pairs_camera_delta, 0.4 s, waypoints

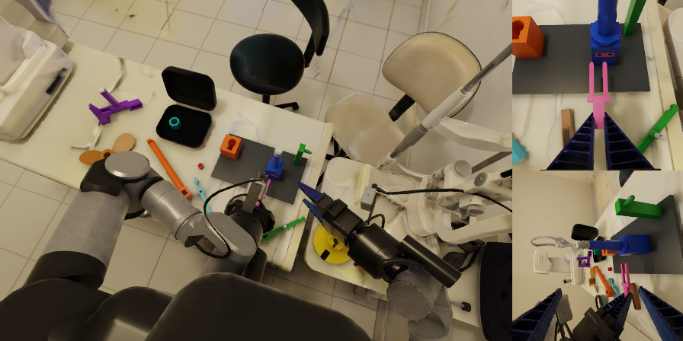R 116 56 630, -59 -60 55, 30 47 83, 102. L 5 91 730, 22 -31 93, 94 32 -11, 14. Camera 786, 0 -33 -94

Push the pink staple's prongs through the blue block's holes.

R: position x=+0 y=+0 z=+0 rotation rx=-0.1 ry=+0.0 rz=+0.1 grip=+1 | L: position x=+15 y=-1 z=+16 rotation rx=+0.5 ry=-0.3 rz=+0.0 grip=-14
